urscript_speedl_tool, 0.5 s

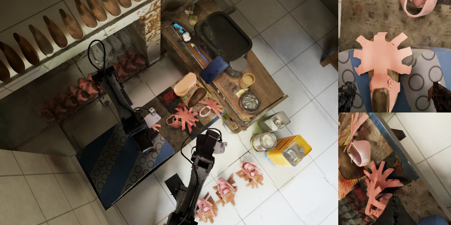R 168 1149 138, 12 88 46, -3 47 -88, 0. L -101 1138 187, 19 97 16, 72 -2 -69, 86. Camera 1311, 0 97 23, 100 0 0

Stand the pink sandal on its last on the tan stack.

speedl(in_tool([0.000, 0.000, 0.000, 0.00, 0.00, 0.00]), a=5) # right
rq_move(255) # right
speedl(in_tool([-0.046, -0.009, -0.003, -0.03, -0.01, 0.02]), a=5) # left
rq_move(21) # left
